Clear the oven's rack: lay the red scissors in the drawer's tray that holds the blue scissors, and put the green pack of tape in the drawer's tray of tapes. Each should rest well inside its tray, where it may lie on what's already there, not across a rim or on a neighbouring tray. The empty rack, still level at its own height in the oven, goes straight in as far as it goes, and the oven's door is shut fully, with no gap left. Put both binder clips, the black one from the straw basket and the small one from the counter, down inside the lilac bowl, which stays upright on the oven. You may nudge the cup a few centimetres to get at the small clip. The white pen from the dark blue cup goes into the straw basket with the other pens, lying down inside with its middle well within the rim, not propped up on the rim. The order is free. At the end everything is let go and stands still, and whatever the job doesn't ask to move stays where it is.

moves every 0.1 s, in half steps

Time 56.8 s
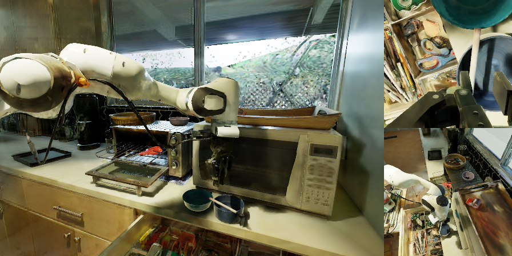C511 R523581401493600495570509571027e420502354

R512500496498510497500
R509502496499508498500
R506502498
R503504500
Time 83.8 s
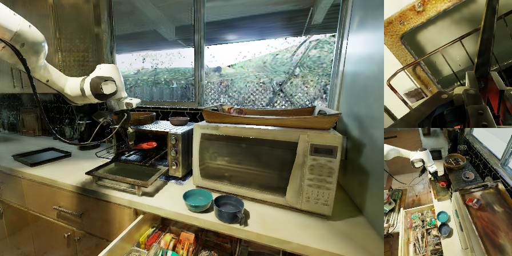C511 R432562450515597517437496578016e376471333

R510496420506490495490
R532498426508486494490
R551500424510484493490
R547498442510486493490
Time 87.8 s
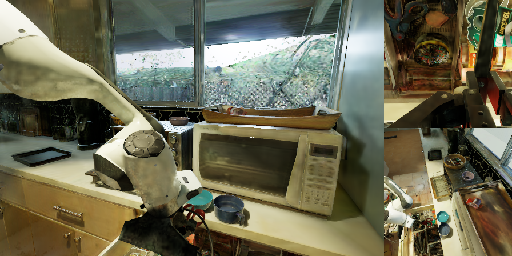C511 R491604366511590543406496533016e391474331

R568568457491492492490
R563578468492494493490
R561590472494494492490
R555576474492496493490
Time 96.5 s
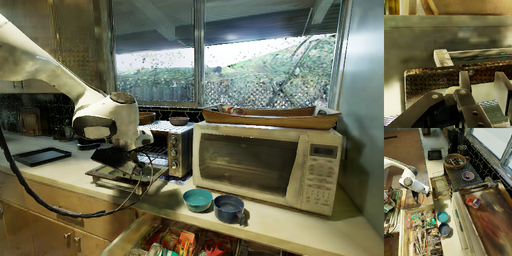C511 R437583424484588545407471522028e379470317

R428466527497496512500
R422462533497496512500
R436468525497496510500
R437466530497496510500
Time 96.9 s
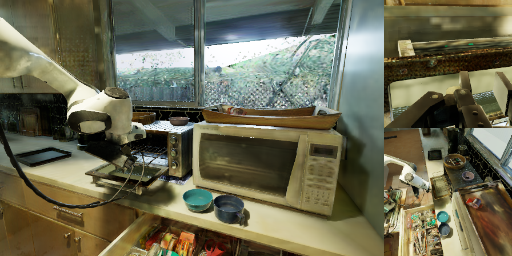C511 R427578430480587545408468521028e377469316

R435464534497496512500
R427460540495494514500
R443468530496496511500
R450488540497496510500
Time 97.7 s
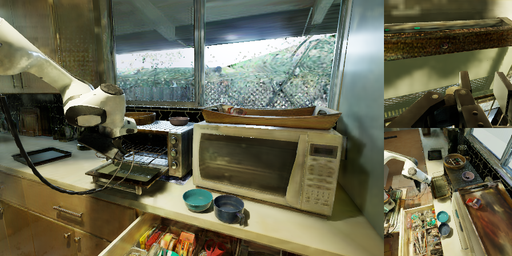C511 R414574442473585546410461519028e377469319

R502538533495498504500
R506534528
R508528524
R508524521
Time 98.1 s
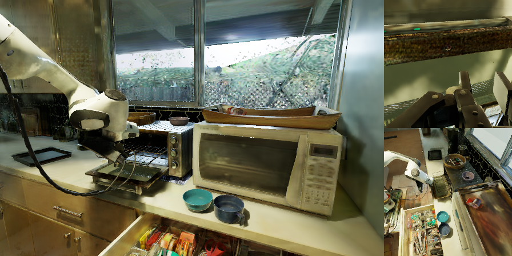C511 R414579445472585545411460520028e377470325

R507522520
R507522520
R506522518
R506518515
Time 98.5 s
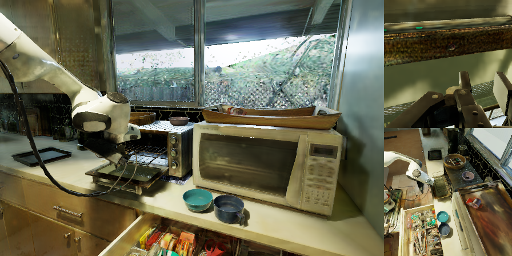C511 R415581446472585545411460520028e377471329

R505514514
R506510511
R504506509
R503506508
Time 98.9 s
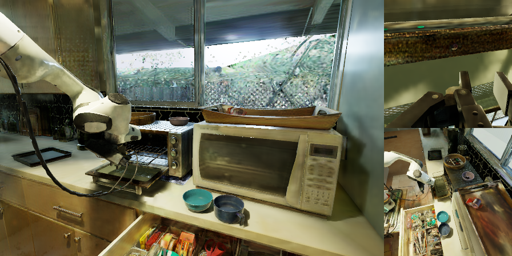C511 R415582447472585545411460520028e377471330

R502506506
R502506506
R502506503
hold
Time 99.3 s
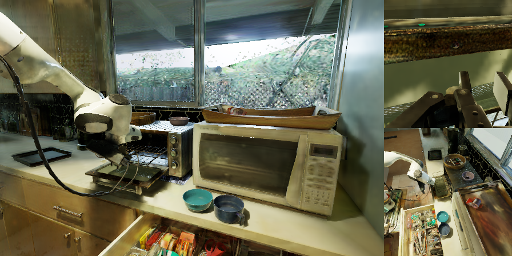C511 R415583448472585544410461519028e378471331

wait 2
R496496498
R496496498
R496496498
R496498498
R496498498
R498498497
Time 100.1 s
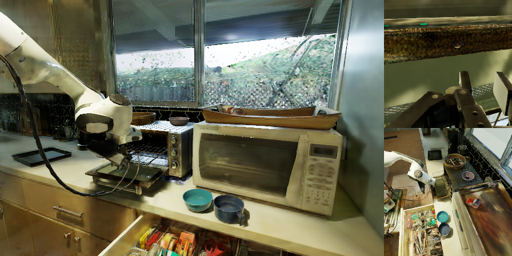C511 R416583448472585544410461519028e378471332

R498498497
R499496498
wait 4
R505498514
R512496529503500498500
R521494552512500496500
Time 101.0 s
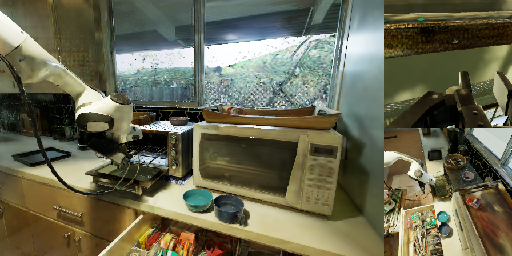C511 R416581449471584545410460518028e378471332

R527498570518500491500
R535504586528498487500
R542508596531500482500
R547512602534502479500
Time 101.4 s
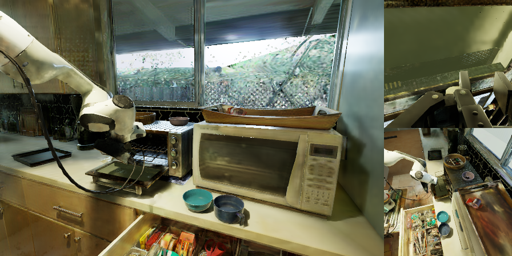C511 R419578460473577558409459511028e378473337

R548514604535502476500
R548518604535502476500
R551520602535502476500
R553524598529502478500
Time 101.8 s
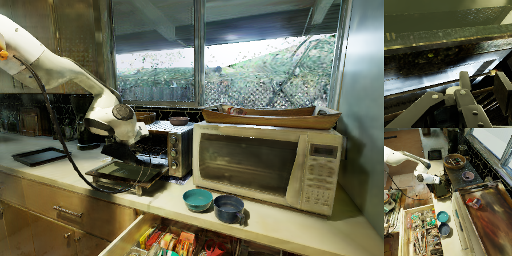C511 R423576474478565573406465504028e378476346

R554526592521504482500
R545526566511504484500
R538526561504504489500
R534524555500502493500
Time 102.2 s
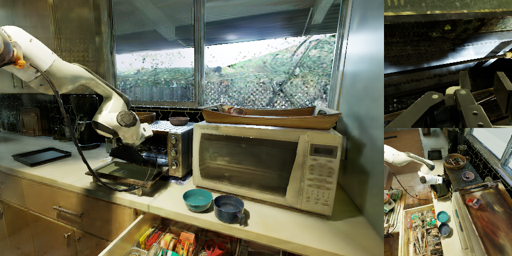C511 R427577484482560578405470501028e379480354

R532522549498502494500
R528522544498502494500
R526524538
R522526533
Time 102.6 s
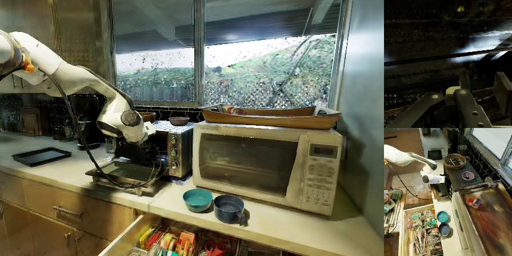C511 R430577489483559579404472500028e380482358

R519526528
R518524527496504501500
R516522525496504501500
R518520527496504501500
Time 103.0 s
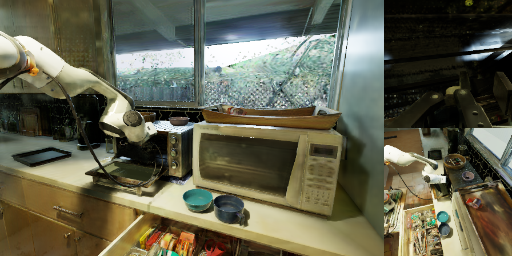C511 R431578492484560579404473501028e380484361

R517518522
R514516519
R515514516
R512512513
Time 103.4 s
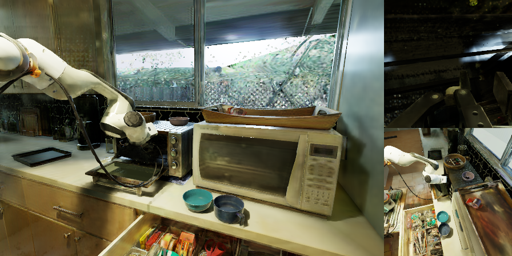C511 R432579493484560578404472501028e380485362

R512510513
R511510512
R511508512
R510506507
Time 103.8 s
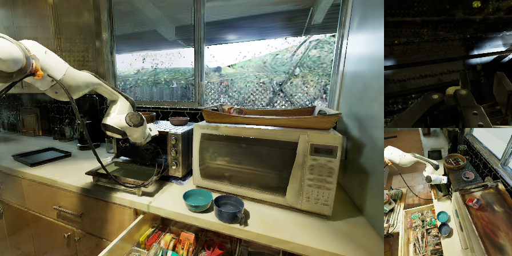C511 R432580494483561578404471502028e381486363

R508502507
R509500506
R509498506
R509498506
R509498506
R501498484
R494498462
R492498433497502500493
R491496402496502501493
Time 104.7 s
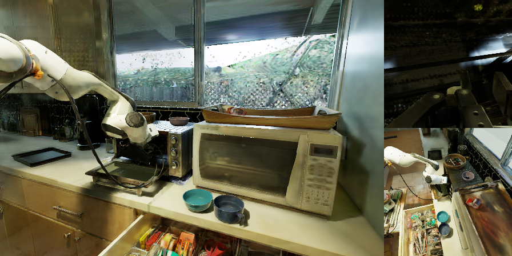C511 R433580492484561578404471503024e381485362

R488496377493500500495
R483496390493498500500
R484498385490498500492
R486500378488498501492
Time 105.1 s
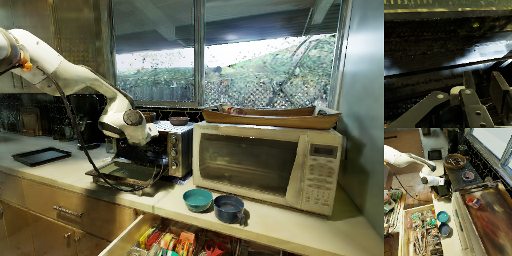C511 R434578482484563576405471504017e381480354

R489504368485498504492
R488504384486498505500
R487502382488498507494
R484504379487498510494
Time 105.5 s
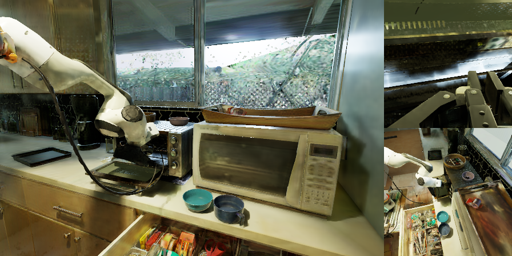C511 R437578469484567572404471506010e381477347

R484506369487498510493
R480506387490498510500
R479506386490498510495
R480506383488498511495
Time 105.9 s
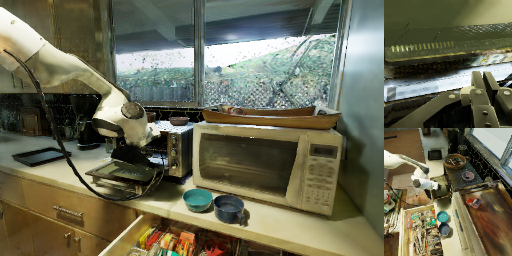C511 R440577457483571569405470508004e381474339

R482510373486498511500
R478508391488498511500
R479510388490496510500
R479514388490496510500
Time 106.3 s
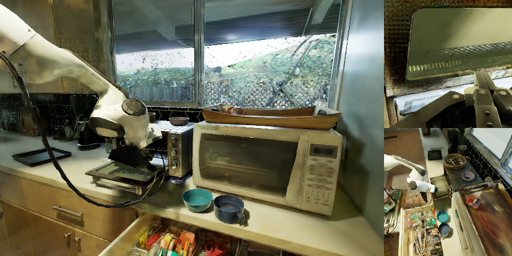C511 R443578444482574564406469510001e381472332

R482518379488496511499
R478516397490498510499
R478518397491498512499
R476520395491498512499
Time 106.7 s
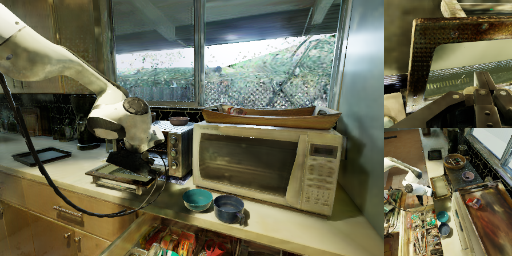C511 R446579432481578560406467512001e381471326

R480526387488498511499
R478522404491498512499
R474544422497498510499
R470566440502496506499
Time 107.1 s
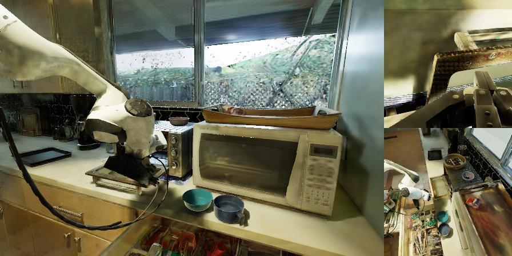C511 R448582421479580557407465514001e381470322

R469590446505496504499
R470578460507496502499
R479588478510496500499
R485592496512496496499
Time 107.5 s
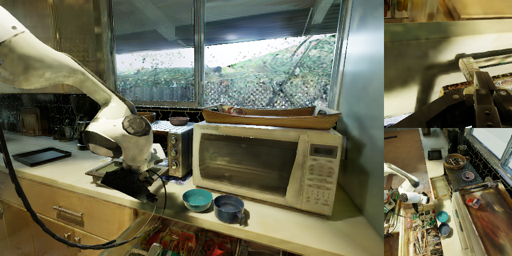C511 R447591417478577560408464512001e382471325

R488594504512498496499
R494582515509498496499
R498564524506498495499
R499540526506496495499
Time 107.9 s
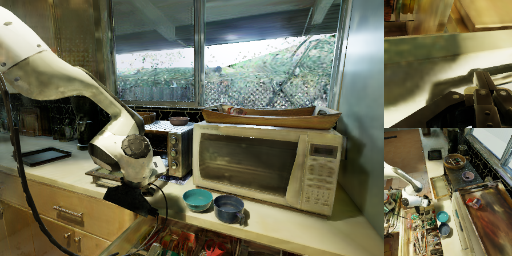C511 R448601420480575563407465511001e386473334

R498526531506496495499
R496520528506496498499
R494518525507498500499
R490518517506498501499
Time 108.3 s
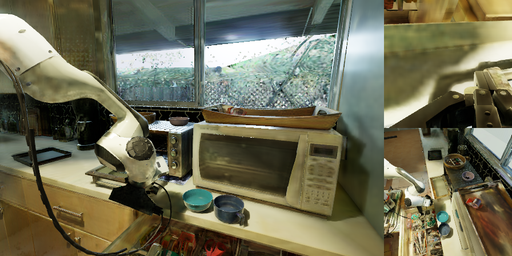C511 R450602425480573565406466510001e387475339

R488520514
R488520511504496499499
R488518514504496499499
R490518513506498498499
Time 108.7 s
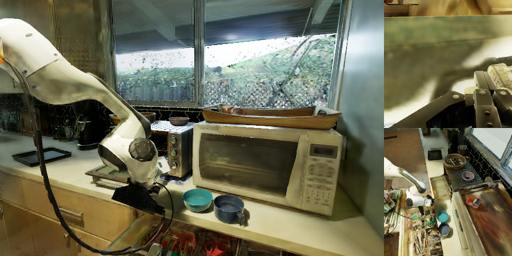C511 R451603427481573566406467509001e388476342

R488518511
R486518505
R486514501
R484512499
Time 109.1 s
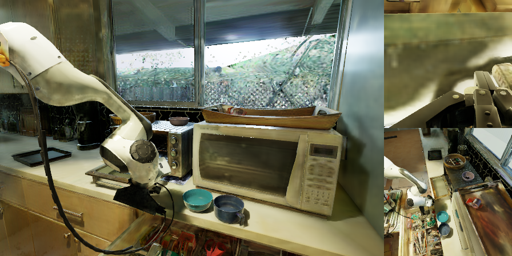C511 R451604429481572566406467509001e388477343

R483510498
R483508498
R483508498
R483508498
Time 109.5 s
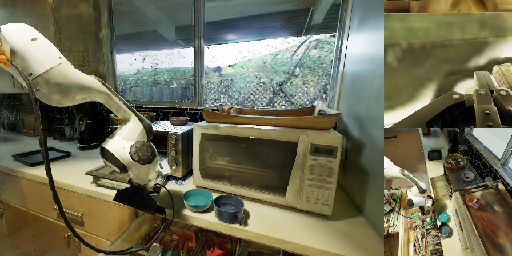C511 R451604429481572567406467509001e388477344

R484506495
R488506491
R493504490
R498500491
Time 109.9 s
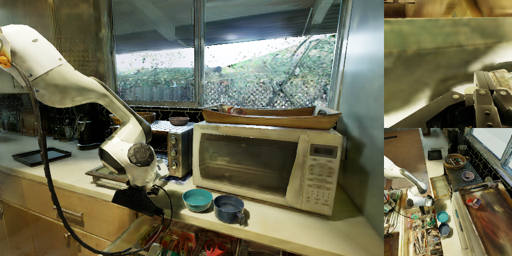C511 R449606429480572567406467508001e388477344

R500498493
R500496497
R499494498
R497494500
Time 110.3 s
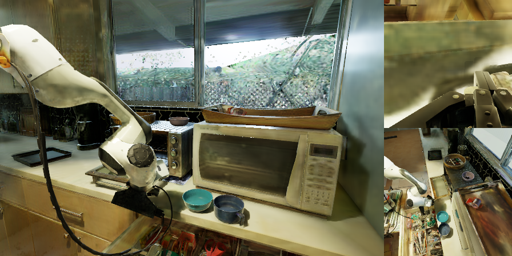C511 R450606428481572567406467508001e388477344

R497494500
R498474501
R500452503
R501428504
R500412503
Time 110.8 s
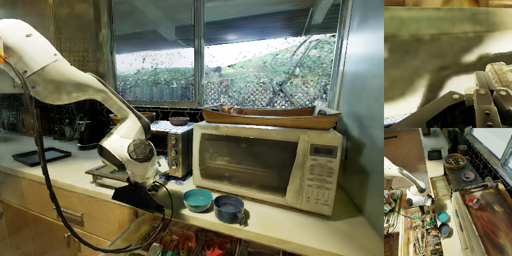C511 R450601429480571567406467507001e387476340

R503400508
R504392512
R507392520
R509396526
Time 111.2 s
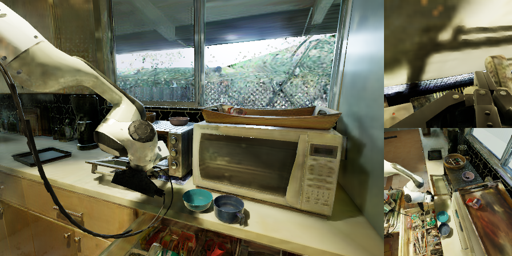C511 R450587430479570568406466506001e384472332

R516402535
R522406543
R527412552494502499499
R529416558493502500499
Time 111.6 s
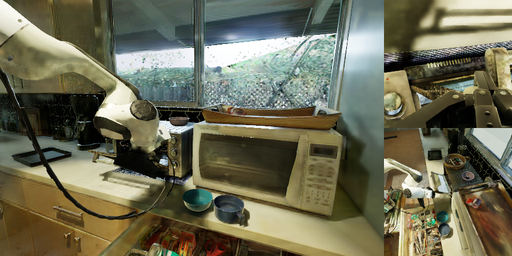C511 R451573435480570568406467506001e382471327

R529422566490502503499
R531428572485502504499
R535438576479502506499
R540448583475502506499
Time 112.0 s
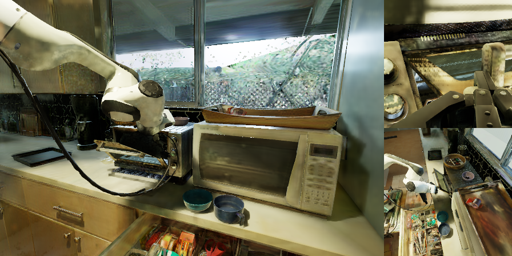C511 R453561442478572566407465507001e382471329

R541464582472502506499
R543478578472502506499
R537496560478502504499
R530510543483504500499
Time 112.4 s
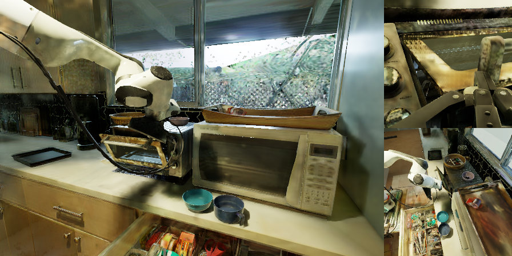C511 R456554451475576560408462509001e384473336

R525520526486504501499
R519526516487504500499
R518528511487502500499
R517530510487502500499
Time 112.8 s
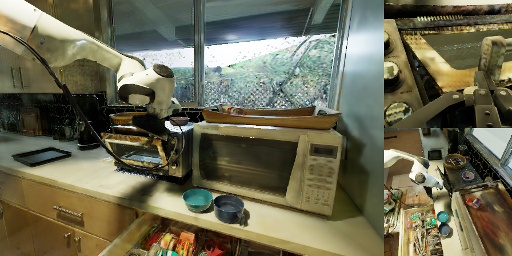C511 R457553452475577559408462510001e385474338

R517530510489502498499
R516530505490502497499
R516532505492502499499
R515532504492502499499
R515532504492502499499
R519520516492502499499
R524508525492502499499
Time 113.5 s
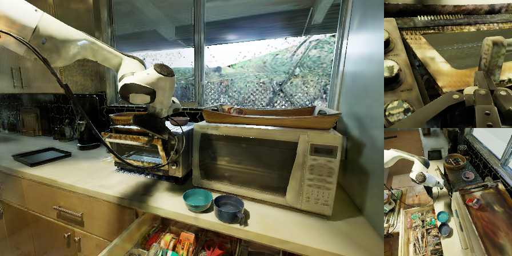C511 R457553453475577559408462510001e385475339

R526496535492502499499
R528488541492502499499
R528482544492502499499
R527476542494502499499
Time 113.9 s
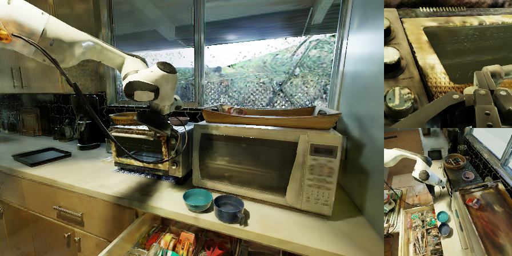C511 R459551458475578557408463511001e387476342

R521482532
R518490521
R514498512
R512500509
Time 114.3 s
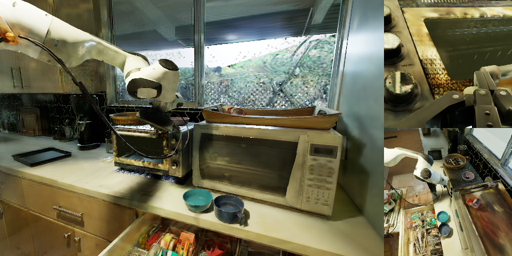C511 R460549460476578557408463511001e387477345

R510500507
R509500508
R508500507
R506500505
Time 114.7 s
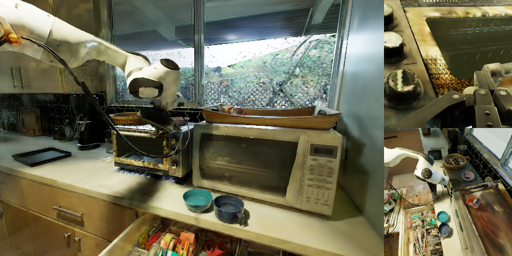C511 R461549461476579556408463512001e388478345

R502502503
hold
hold
hold
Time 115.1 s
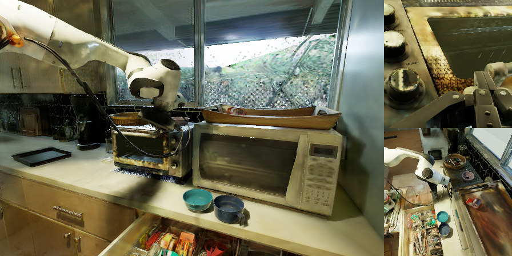C511 R462549461476579556408463513001e388478346

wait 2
R492490479
R484484459
R472476433500500500519
R460470410501500502519
R450470400502500503517
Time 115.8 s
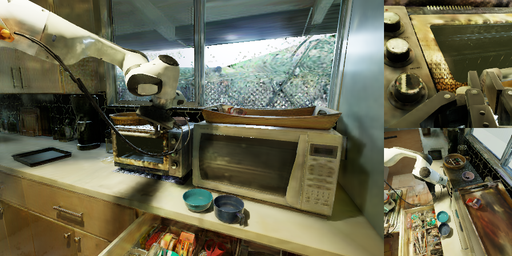C511 R461547455477581554407465513016e387476341

R446474398502500503540
R446482405504500502540
R450490417504500502540
R457496430504502502538
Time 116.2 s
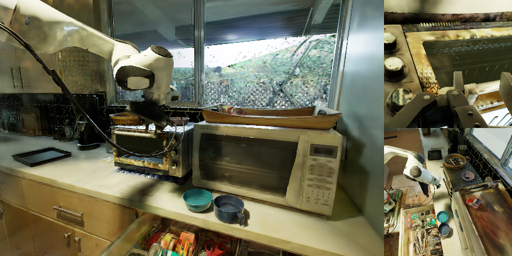C511 R457543443476580554408464513043e383472330

R464500442504502502529
R473502458504502502521
R476504465504502499533
R480504470504502499524
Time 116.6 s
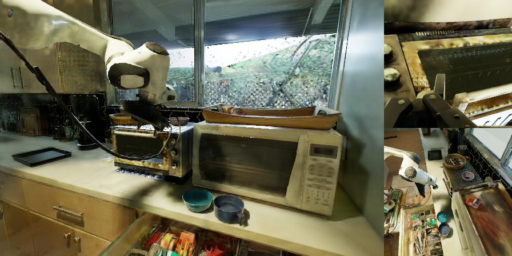C511 R454542438475580554408463512070e381470324

R481504472503502498521
R484504472503502498515
R484502472504504499507
R485502474
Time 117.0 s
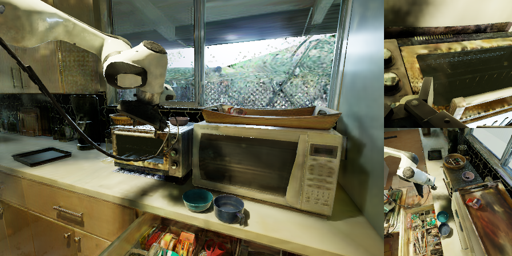C511 R453542435475580554408463512088e380470322

R486504478
R488504484
R489506488
R491506492
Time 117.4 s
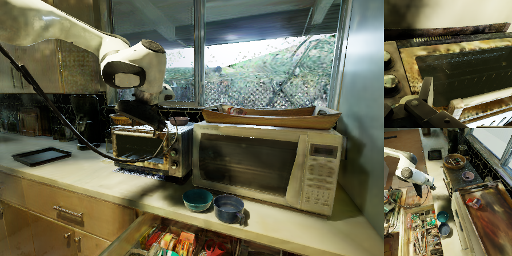C511 R452542434475580555408462512088e379470320

R492506493
R492506493
R491504494
R489502496
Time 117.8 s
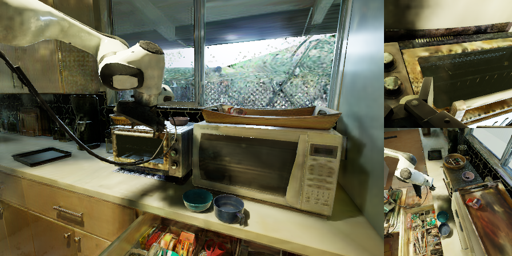C511 R452543433476579556408463514088e379470318

R492500499
R494500502
hold
R502500503
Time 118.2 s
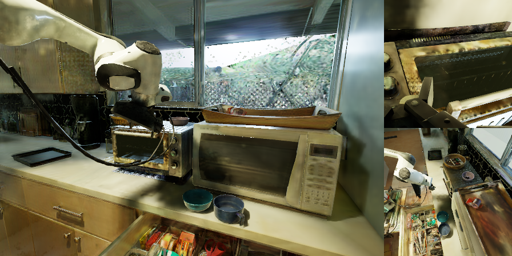C511 R450542433476579557408463513088e378470317

R504502502
R506502501
R506502501
R506502501
R506502501
R506502501
R504500502
R504500502
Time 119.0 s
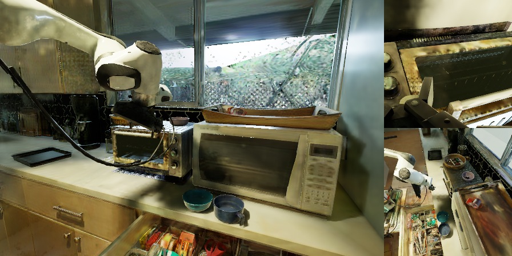C511 R451543432476579556408463513088e378470317

R502500503
R502500503
R502500503
R502500503
R502498503
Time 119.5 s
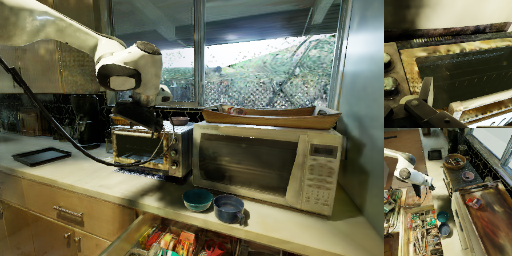C511 R451543433476579556408463513088e378470317

done
